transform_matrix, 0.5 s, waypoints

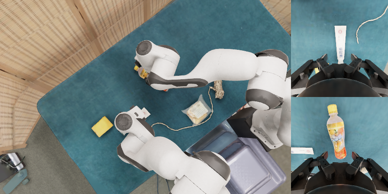R 510 106 108, -26 -9 -96, 27 -96 2, 85. L 389 367 78, -1 0 -100, -99 -14 1, 85. Camera 318 311 1444, 10 -7 -99, -55 -83 0
right matrix: 0.925 0.275 -0.261 0.510 0.259 -0.961 -0.093 0.106 -0.276 0.018 -0.961 0.108; gripper: 0.085
left matrix: 0.144 -0.990 -0.008 0.389 -0.990 -0.144 -0.004 0.367 0.003 0.008 -1.000 0.078; gripper: 0.085

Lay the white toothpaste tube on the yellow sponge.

right matrix: 0.877 0.387 -0.284 0.533 0.367 -0.922 -0.125 0.120 -0.310 0.005 -0.951 0.098
left matrix: 0.143 -0.990 -0.008 0.385 -0.990 -0.143 0.001 0.360 -0.002 0.008 -1.000 0.052
